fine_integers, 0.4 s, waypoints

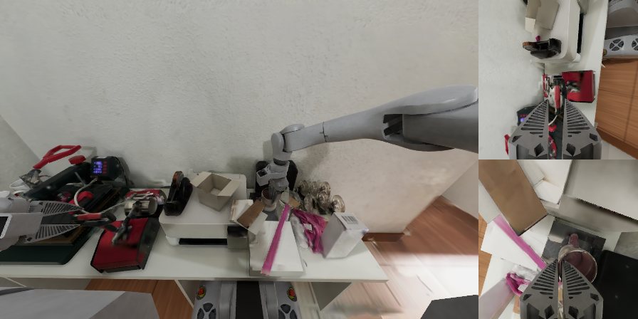R 380 -131 132, 1 0 -100, 94 33 1, 6. L 141 518 334, 65 4 -76, -76 -5 -65, 36. Base. Camera -115 25 703, 84 2 -54, 1 -100 -1
38024,-13066,13214,18117,25620,76,596,14143,51769,33409,-18597,17480,-6437,3569,0,0,0

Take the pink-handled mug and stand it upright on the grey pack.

38208,-13126,12862,18084,25610,89,0,14133,51769,33437,-18593,17475,-6442,3694,0,0,1
